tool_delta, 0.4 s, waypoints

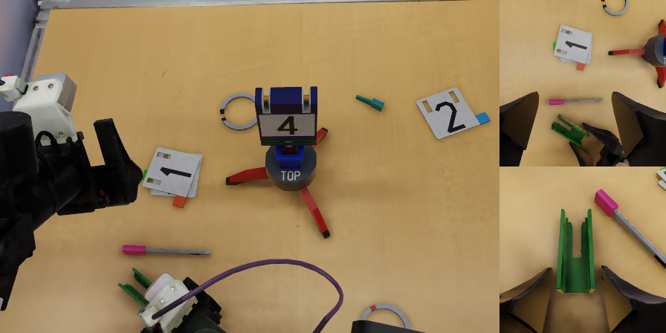R -216 836 178, -75 26 61, 63 -1 78, 55. L -253 643 309, 17 66 73, 98 -22 -3, 83. Camera 854, -9 90 43, 99 10 0

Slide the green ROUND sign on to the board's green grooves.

R501499501502500500465 L500500500499500500501
